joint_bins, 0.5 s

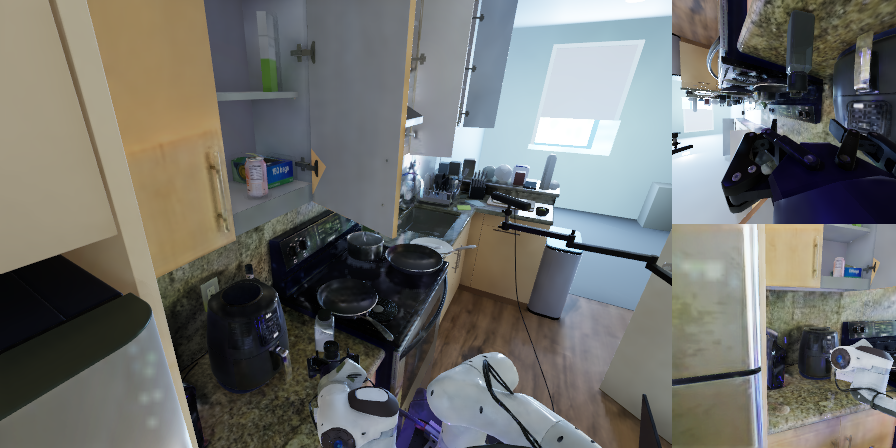R joints -34 -79 86 -164 6 141 83, 391 24 238, 51 -82 -27, 84 53 -3, 88. Camera 24 671 986, 44 -80 -40, -88 -48 0

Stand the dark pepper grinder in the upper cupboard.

123 131 139 129 131 132 136 255
